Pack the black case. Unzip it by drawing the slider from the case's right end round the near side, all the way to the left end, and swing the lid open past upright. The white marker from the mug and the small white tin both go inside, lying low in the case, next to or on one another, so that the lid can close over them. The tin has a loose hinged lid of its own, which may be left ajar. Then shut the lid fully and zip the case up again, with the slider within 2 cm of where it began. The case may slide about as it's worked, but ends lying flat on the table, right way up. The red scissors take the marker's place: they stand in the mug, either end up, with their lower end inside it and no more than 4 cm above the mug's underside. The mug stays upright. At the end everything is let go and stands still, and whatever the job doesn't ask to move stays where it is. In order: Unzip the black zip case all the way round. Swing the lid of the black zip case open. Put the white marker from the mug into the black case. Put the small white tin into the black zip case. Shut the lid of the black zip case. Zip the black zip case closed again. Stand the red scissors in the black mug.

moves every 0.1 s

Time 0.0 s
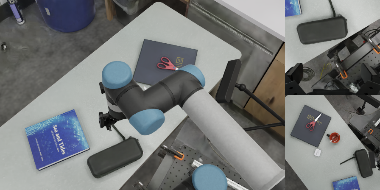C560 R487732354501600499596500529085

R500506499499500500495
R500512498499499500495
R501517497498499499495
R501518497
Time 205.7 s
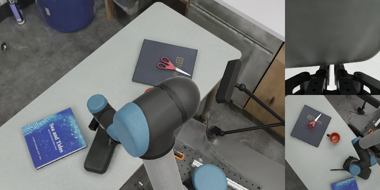C560 R480819375526596489539500592007

hold
hold
R501502501500500500514
R501502501500500500508
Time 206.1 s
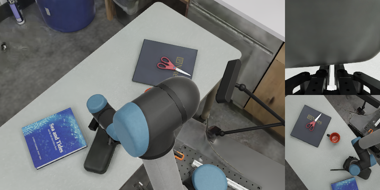C560 R480819375527596488539500592012

R500501500500500500508
R500501500
hold
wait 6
R500501500503500505500
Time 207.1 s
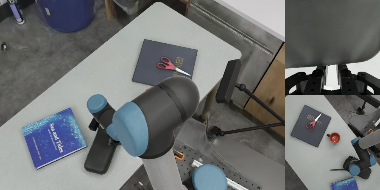C560 R480819375526596489539500592015

R500502500505500510500
R501501500505500511500
R501501500504499512500
R501501500505499513500
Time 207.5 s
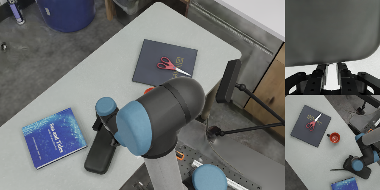C560 R481820375513599495538500592015

R500501499504500510500
R500500499504500508500
R500500499503500508500
R500499499503500507500
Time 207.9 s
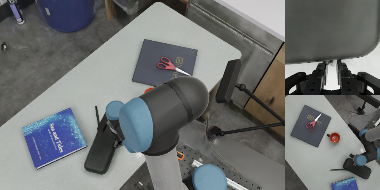C560 R481821375502600499538500593015

R499499499501500503500
hold
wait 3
R501499499
R502499498
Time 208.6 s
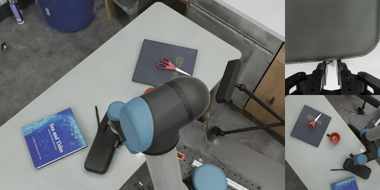C560 R481820375500600500538500593015

R502500498
hold
R500500500500500501485
R500500500500500501485
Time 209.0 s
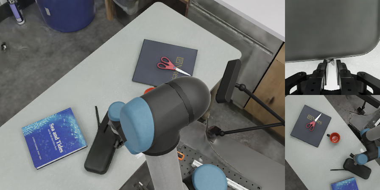C560 R481820375500600500538500593010

R500500500500500500487
R500500500500500500494
R500500500500500500494
R500500500500500500494
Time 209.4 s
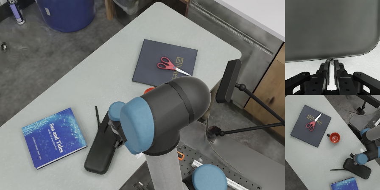C560 R481820375500600500538500593007

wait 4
R500501501
hold
R501502505
R502502508
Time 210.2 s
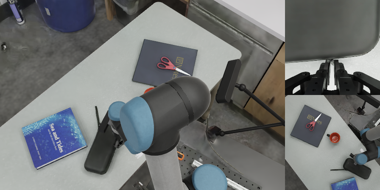C560 R481821376500600500538500593007

R503502512
R503502512
R504502512499503500494
R504502512499505500494
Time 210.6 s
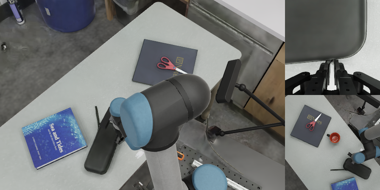C560 R482821380500600500539500592007

R504502511499508500494
R503502511500510500494
R503502510500501500494
R502502510500492500494
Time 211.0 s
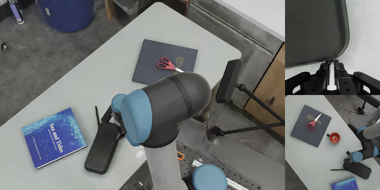C560 R483821384500600500545500590007

R502502508499486500494
R501502507499488500494
R501502506499489500494
R501502506500489500494
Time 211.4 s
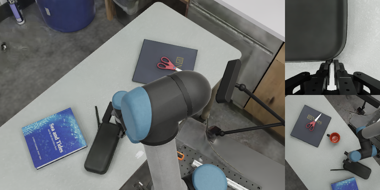C560 R484821387500600500530500595007

R501502505500491500494
R500502505500490500494
R500501505499490500494
R500502505499489500494
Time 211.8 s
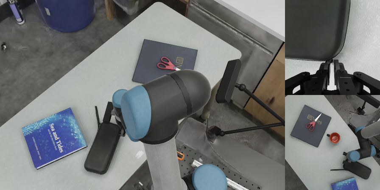C560 R484821389500600500517500598007

R500502503499490500494
R499502503500491500494
R499501503500492500494
R500502503500493500494
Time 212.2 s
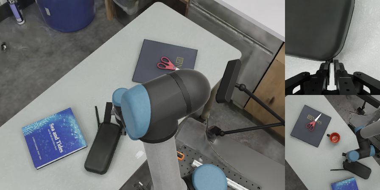C560 R483821390500600501506500600007

R500502502499493500494
R500502502499494500494
R499501502499494499494
R499502502500494499494
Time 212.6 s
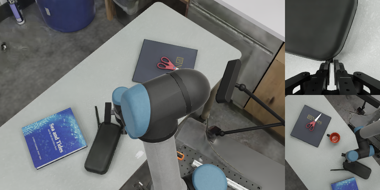C560 R483821391500600500498500600007

R499502502500493500494
R499502502500493500494
R499502502499493500494
R499502502499494500494
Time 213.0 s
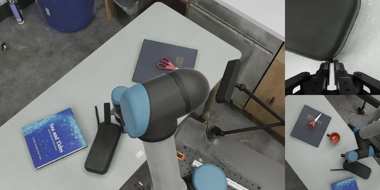C560 R483821392500600500490500599007

R499502502499494500494
R500502501500495500494
hold
R500502499
